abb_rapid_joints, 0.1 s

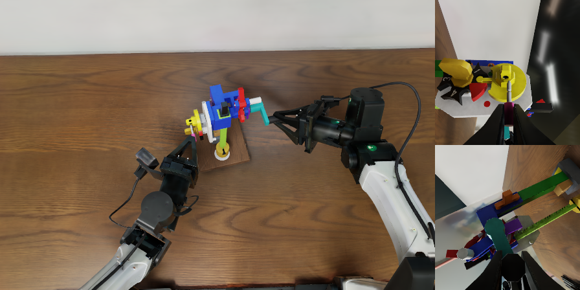R joints 1 86 60 -10 -54 81, 389 -108 249, 46 82 -35, -47 -11 -87, 16. L joints -32 68 20 49 -14 -91, 336 92 249, 95 -30 1, 0 2 100, 8. Camera 50 42 932, 38 -1 -93, -3 -100 0
T_ROB_R: MoveAbsJ [1.0,86.4,60.1,-9.5,-54.3,80.7], vmax, fine, tool0;
T_ROB_R: g_MoveTo 16.1;
T_ROB_L: MoveAbsJ [-32.3,68.2,19.7,48.7,-13.9,-91.4], vmax, fine, tool0;
T_ROB_L: g_MoveTo 7.7;

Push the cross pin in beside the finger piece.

T_ROB_R: MoveAbsJ [1.3,86.4,59.9,-9.5,-54.2,80.7], vmax, fine, tool0;
T_ROB_R: g_MoveTo 0.0;
T_ROB_L: MoveAbsJ [-32.4,68.2,19.7,48.3,-13.9,-91.3], vmax, fine, tool0;
T_ROB_L: g_MoveTo 0.0;
